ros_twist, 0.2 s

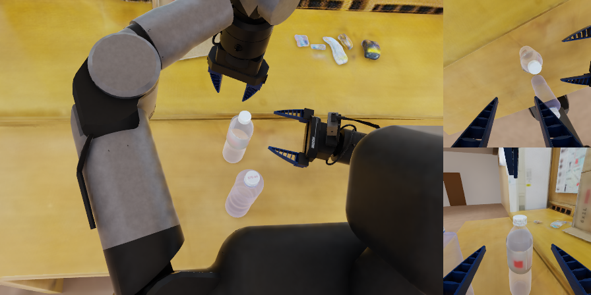R 410 -47 201, 26 97 -1, 97 -26 1, 100. L 436 84 327, 0 0 -100, -39 -92 0, 54. Camera 0 206 958, 43 -13 -89, -6 -99 12

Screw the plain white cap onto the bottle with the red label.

right_twist: {linear: {x: 0.002, y: 0.001, z: -0.002}, angular: {x: 0.00, y: 0.00, z: 0.00}}
right_gripper: {position: 0.101}
left_twist: {linear: {x: 0.000, y: 0.000, z: 0.000}, angular: {x: 0.00, y: 0.00, z: 0.00}}
left_gripper: {position: 0.054}
